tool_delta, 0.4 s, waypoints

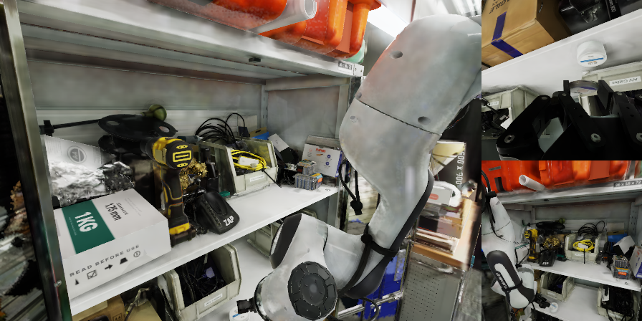R 51 483 507, -13 73 67, -98 1 -20, 41. Camera 603, 0 21 98, 100 -1 0

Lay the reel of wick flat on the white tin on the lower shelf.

R505526548498494500459
